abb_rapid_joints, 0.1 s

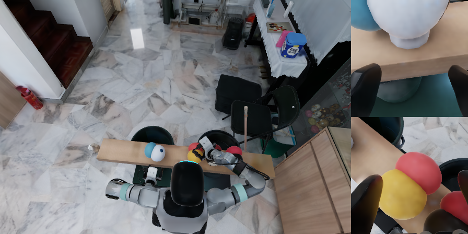R joints -75 -85 59 -31 104 40 -16, 297 -90 941, 58 44 -69, 66 -75 7, 75. L joints -23 73 -94 -24 -39 -36 65, 210 157 810, 91 -11 -39, -15 -99 -8, 68. Camera -145 27 1869, 57 3 -82, 7 -100 1
T_ROB_R: MoveAbsJ [-75.1,-85.0,59.4,-30.7,104.0,40.2,-15.9], vmax, fine, tool0;
T_ROB_R: g_MoveTo 74.7;
T_ROB_L: MoveAbsJ [-23.2,73.2,-94.5,-24.0,-38.7,-35.8,65.0], vmax, fine, tool0;
T_ROB_L: g_MoveTo 68.2;

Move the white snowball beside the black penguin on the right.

T_ROB_R: MoveAbsJ [-70.8,-81.7,56.2,-34.0,102.2,37.9,-20.5], vmax, fine, tool0;
T_ROB_R: g_MoveTo 75.0;
T_ROB_L: MoveAbsJ [-23.1,74.5,-95.1,-24.5,-38.9,-35.8,63.7], vmax, fine, tool0;
T_ROB_L: g_MoveTo 68.4;
